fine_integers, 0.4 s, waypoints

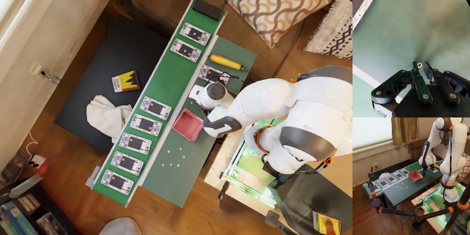R 336 -4 307, -1 1 -100, -74 68 1, 22. Camera 374 217 1407, 5 -8 -100, -85 -52 0
33626,-403,30725,12587,-28703,-142,2152

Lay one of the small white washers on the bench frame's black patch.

34117,-373,29628,12669,-28794,-52,2170
